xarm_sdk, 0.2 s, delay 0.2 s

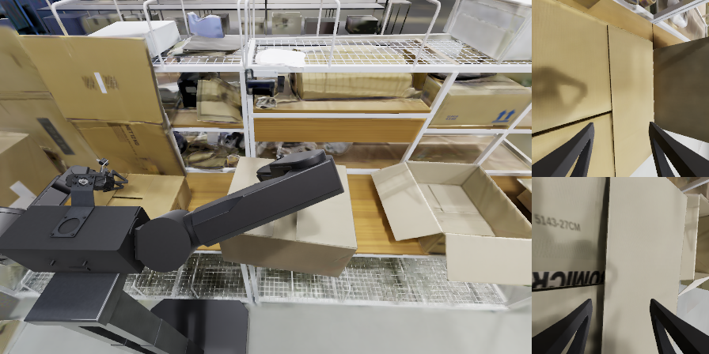R 366 -537 326, 30 -58 -75, -5 -80 60, 57. L 429 241 257, 32 -69 -65, -7 -70 71, 54. Camera -268 -427 1014, 70 2 -71, 2 -100 -1
right.set_servo_cartesian([366.0, -536.7, 326.5, 141.4, -15.6, 8.6])
right.set_gripper_position(481)
left.set_servo_cartesian([428.6, 241.1, 257.5, 132.8, -15.6, 10.9])
left.set_gripper_position(458)

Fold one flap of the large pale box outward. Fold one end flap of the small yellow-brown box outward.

right.set_servo_cartesian([366.1, -536.6, 326.5, 141.4, -15.6, 8.6])
right.set_gripper_position(487)
left.set_servo_cartesian([434.4, 213.2, 244.8, 129.2, -13.0, 11.2])
left.set_gripper_position(469)
